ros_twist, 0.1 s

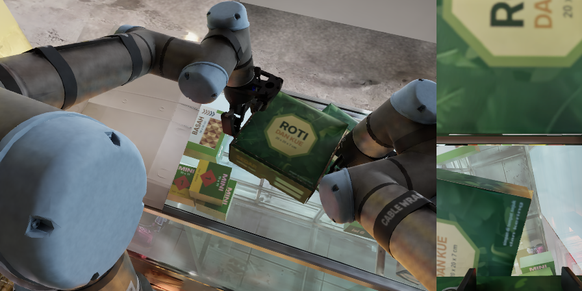R 424 -136 110, 5 20 -98, -97 25 0, 88. L 480 86 113, -5 -21 -98, -97 25 0, 87. Camera 5 -2 811, 49 17 -86, 32 -95 0

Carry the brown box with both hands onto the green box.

right_twist: {linear: {x: 0.013, y: -0.045, z: -0.002}, angular: {x: -0.01, y: 0.00, z: -0.07}}
right_gripper: {position: 0.088}
left_twist: {linear: {x: 0.032, y: -0.048, z: 0.000}, angular: {x: -0.04, y: 0.00, z: -0.08}}
left_gripper: {position: 0.088}
